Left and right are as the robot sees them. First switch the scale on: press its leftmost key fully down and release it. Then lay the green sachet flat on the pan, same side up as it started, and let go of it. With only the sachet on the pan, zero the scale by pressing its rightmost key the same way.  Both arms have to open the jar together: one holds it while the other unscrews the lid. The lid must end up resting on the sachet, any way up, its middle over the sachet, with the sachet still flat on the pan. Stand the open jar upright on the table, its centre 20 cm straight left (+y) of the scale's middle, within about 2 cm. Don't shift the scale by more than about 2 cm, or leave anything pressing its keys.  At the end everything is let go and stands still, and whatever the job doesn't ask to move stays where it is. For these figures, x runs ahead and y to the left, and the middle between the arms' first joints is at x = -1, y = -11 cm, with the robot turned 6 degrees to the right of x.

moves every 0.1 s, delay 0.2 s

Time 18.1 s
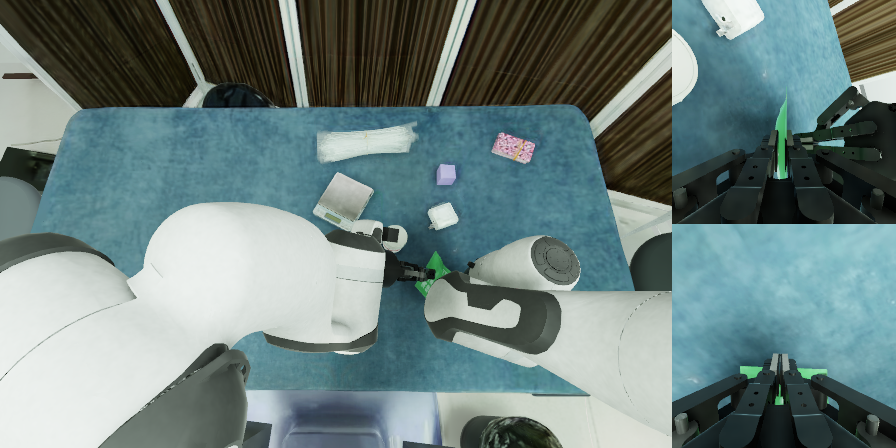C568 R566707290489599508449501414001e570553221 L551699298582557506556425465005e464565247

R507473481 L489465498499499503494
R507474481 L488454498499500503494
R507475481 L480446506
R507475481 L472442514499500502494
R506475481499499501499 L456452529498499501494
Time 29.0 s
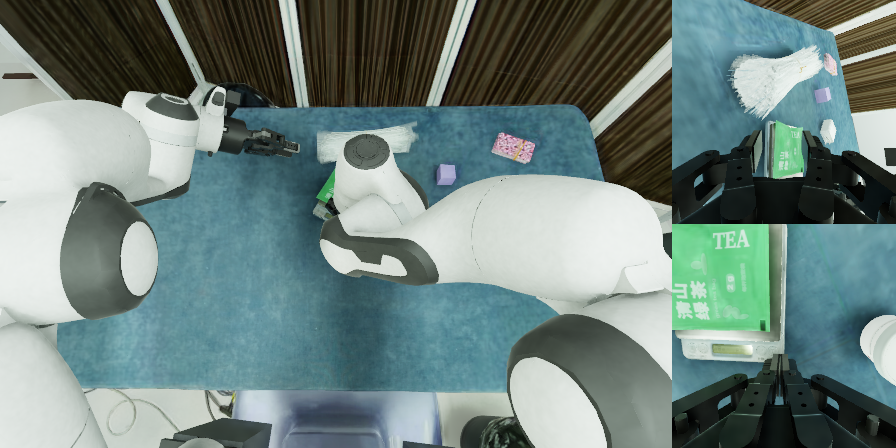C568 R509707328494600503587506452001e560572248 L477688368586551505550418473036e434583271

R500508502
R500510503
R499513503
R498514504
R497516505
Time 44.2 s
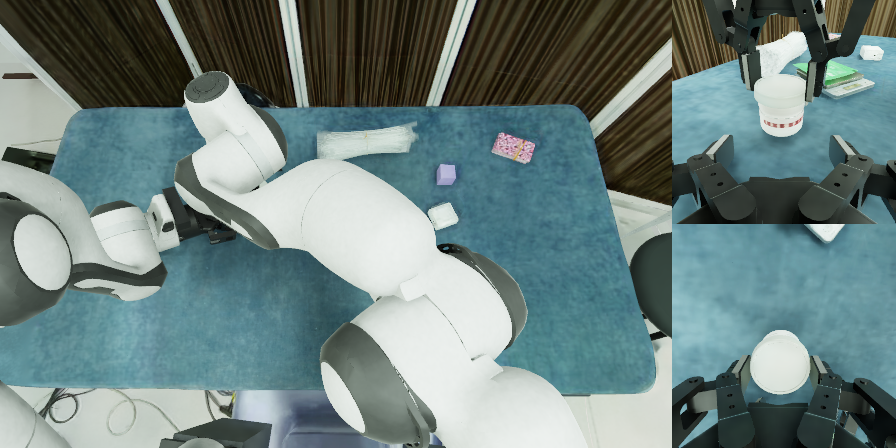C568 R455697348500600501514500401052e525599257 L447705343581534547550500413084e417577264

R501499498 L501497499
R502499498 L501497499
R502499498 L501497499
R502499499 L500497499
R502499498 L500497499
R502500498 L500497499
R502500498 L500497498
L500498498
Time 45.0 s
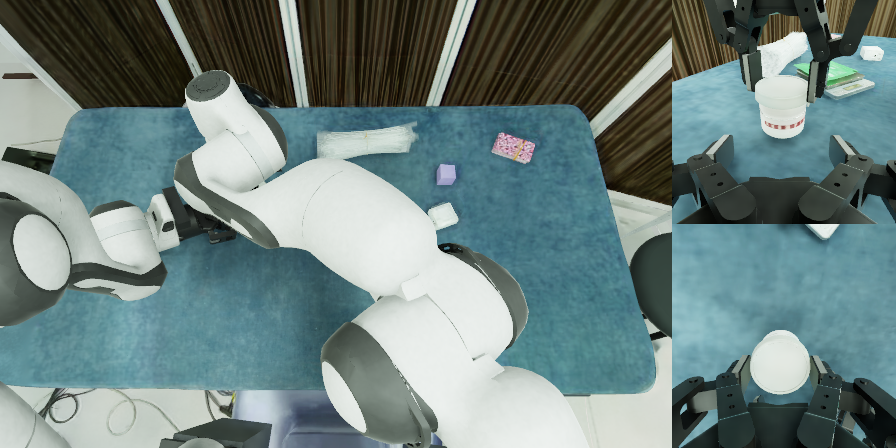C568 R455696348500600500514500401052e526599257 L447705343582534547550500413084e417577264

L501498498
L501499498
L501499497
L500500497
R499500502 L500500498
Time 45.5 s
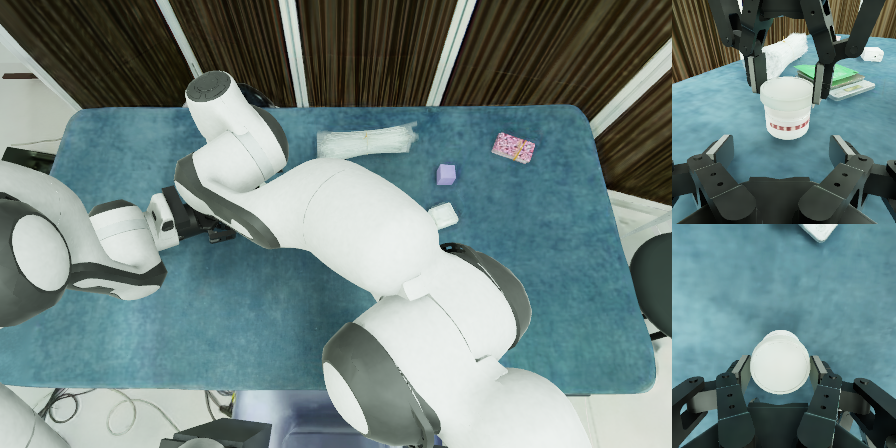C568 R456696347500600499514499401052e526598257 L447704343582534547550500413084e417577264

R499500502
R499500502
R499500502
R499500502 L504500499499500501500
R499500502 L508501498
R499500501 L513501502
R499500501 L518502506
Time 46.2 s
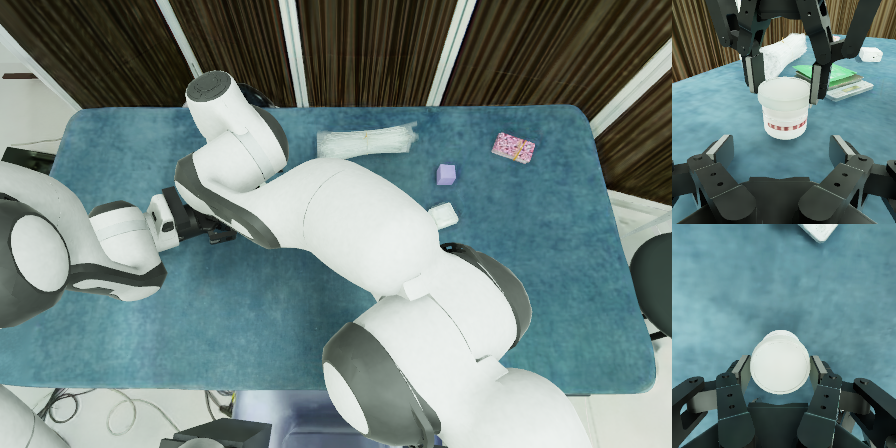C568 R456696347500600499514499401052e526598257 L447704342582534547550500413084e418577264

R498500501 L519502509
R499501501 L518503511
L513504510
L509505510
L506506510499499502495
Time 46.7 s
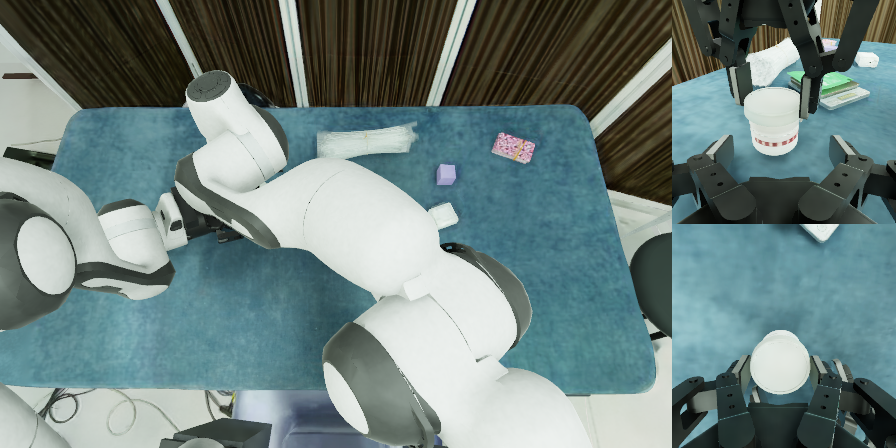C568 R456696348500600500514500401052e526598257 L453703343583532546549499413084e419576264

L504506510499499502495
L503506510498499503493
L503506510498499503500
L503507510498499503492
L504507509499499503500
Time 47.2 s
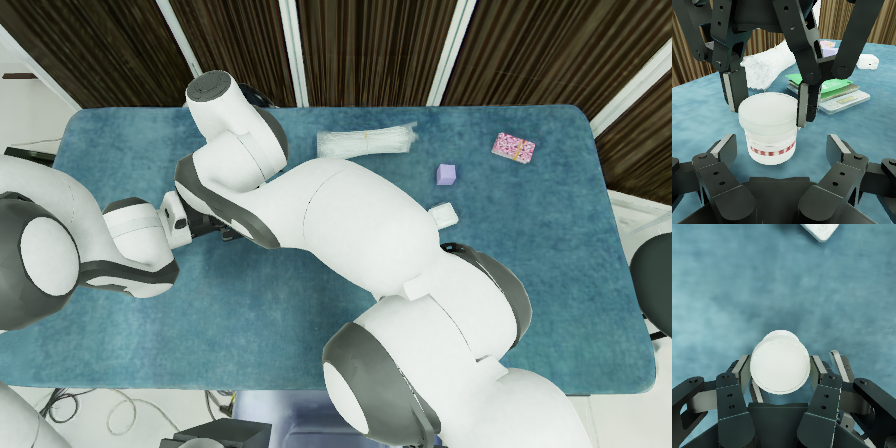C568 R456696348500600500514500401052e526598257 L455703344583532546548499412077e420576264

L503507509499498502493
L503507509499498502500
L502507508499498503494
L503507508499499503500
L503508508499499503493
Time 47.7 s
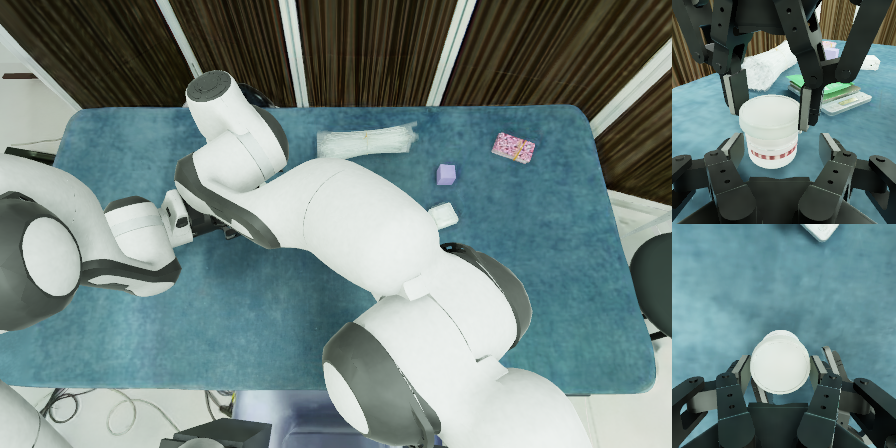C568 R456696348500600500514500401052e526598257 L455703344583532546549499413066e421576264

L503506507
L502506506499499502460
L502506505499499501460
L503505504499500501460
R498498502 L505505502499501500460
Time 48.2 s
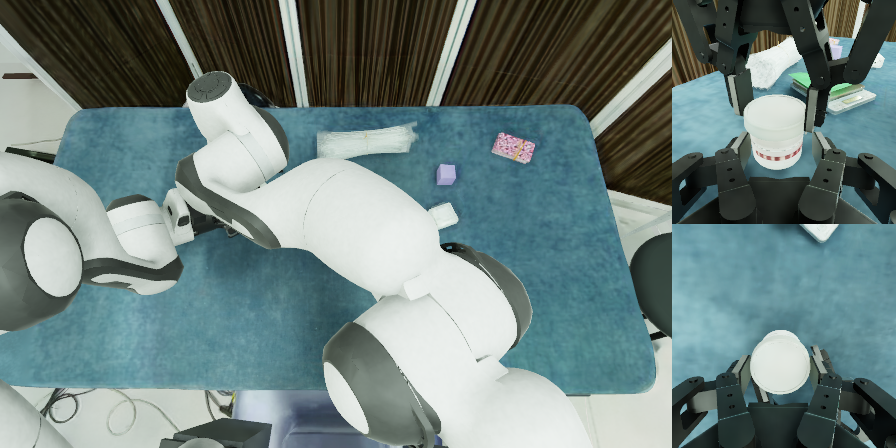C568 R456697347500600499514499401052e526598257 L455703345582534547550500413050e421576264

R497498501 L505505502499501500460
R497498501 L505505501499501500460
R496498501 L504505501499501500460
R496498500 L503504501
R495498500 L503504500
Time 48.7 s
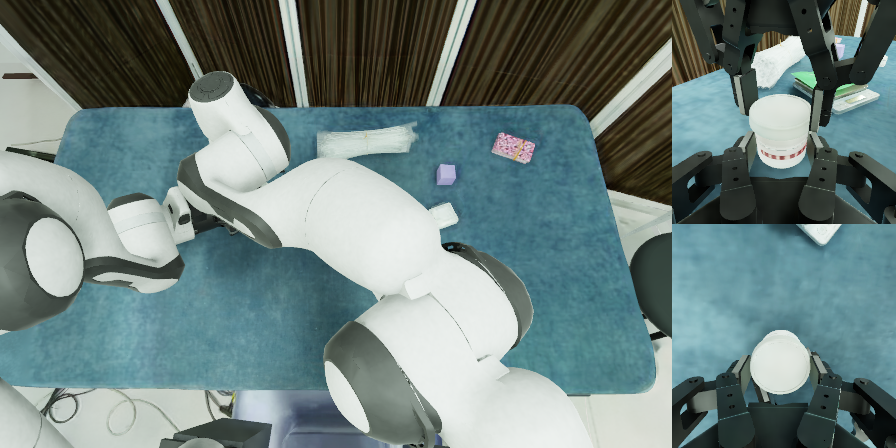C568 R457697348500600499514499401052e526598257 L455704346582534547550500413045e421576265

R495498500 L502504500
R495498500 L502504500
R494498499501491500490 L502504500
R494498499501483500490 L502504500
R494497499501467500490 L502504500
R494497499500454500490 L502504500
R494496498500443500490 L502503500
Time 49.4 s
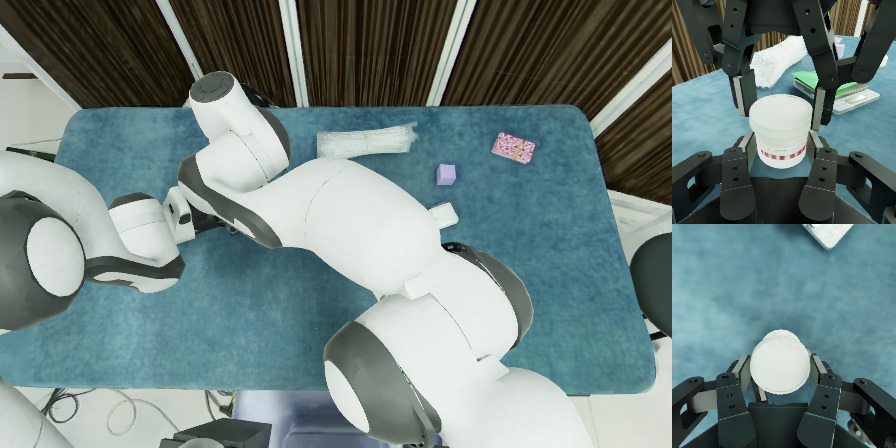C568 R457697348500600499528499404052e526598257 L455704346582534547550500413045e421576265

R494496497500437501490 L503503500
R495495496499434501490 L503503499
R496494495499433500490 L504503499
R496493494499432500490 L504503498
R496493494499432500490 L504503498
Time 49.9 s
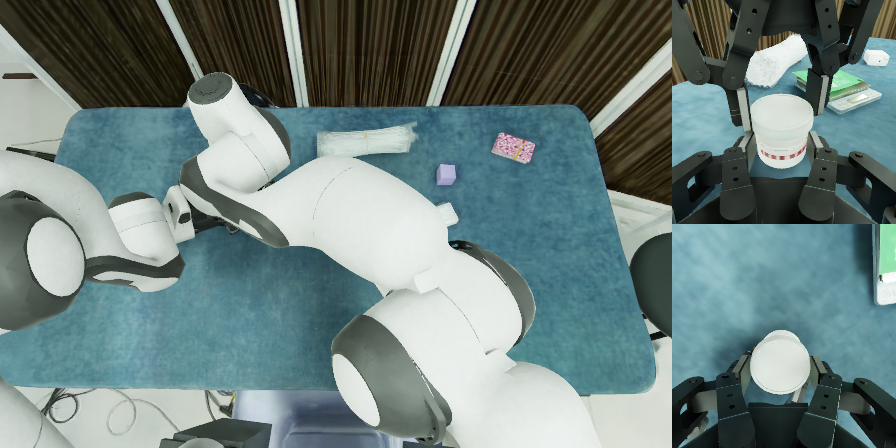C568 R456697348500600500587500451052e528599258 L455704347581535547550500413045e421577265

R497492493499434500490 L504504498
R498492493499436499490 L505502498
R499494493499443499490 L506499498
R502496494499450498490 L505497499
R510496497499463497490 L498496500
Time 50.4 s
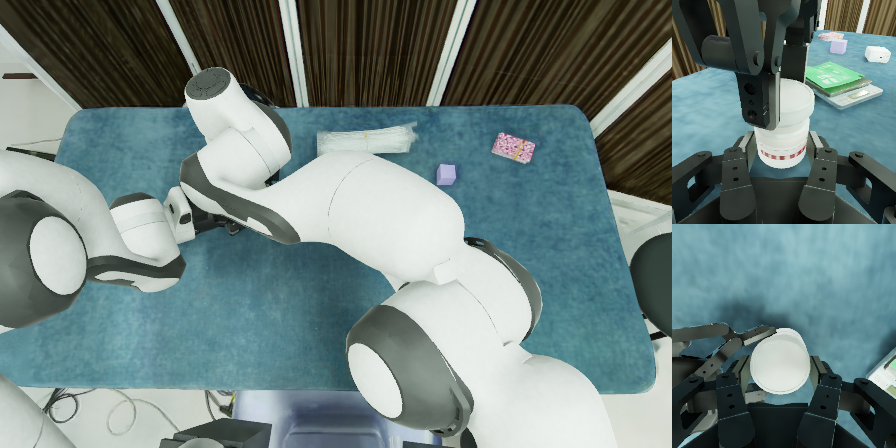C568 R453693347497600500595502531052e531598259 L457706346581536546550499413045e421577265

R516496499499473496490 L492496501
R519495500499484495490 L490497501
R519493500499492495490 L492497500
R518495500499496495490 L494497499
R518496500499498495490 L498497499
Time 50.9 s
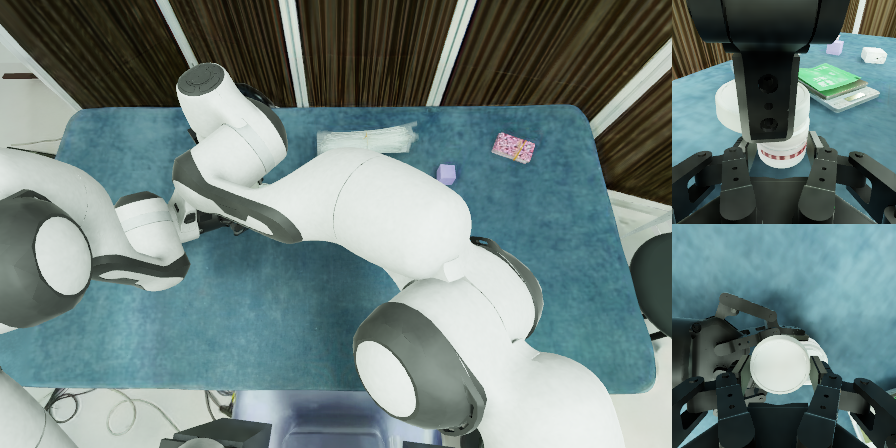C568 R451690346495600500580504560052e532598259 L457705346582536546549499413045e422577266

R518498499499499494490 L500498498
R518499499499499494490 L502499498
R518499499500499494490 L502499498
R518499500500499494490 L502500498
R516499500500500495490 L501500498
